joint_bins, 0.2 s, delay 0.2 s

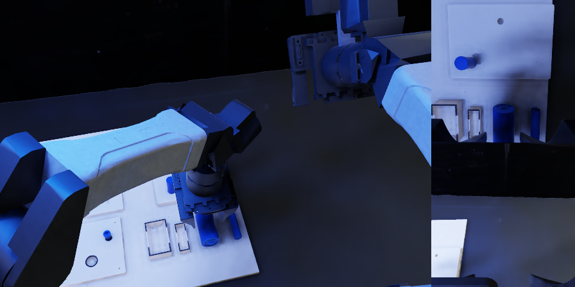R joints 0 72 71 -41 -1 -1, 337 -247 228, 74 2 -68, 2 -100 0, 74. L joints -51 113 85 -55 -12 -54, 235 -43 56, 25 2 -97, 5 -100 -1, 44. Camera -122 5 725, 61 -11 -78, -18 -98 0

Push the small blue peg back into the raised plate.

128 128 128 128 128 128 255 136 104 98 148 128 152 152
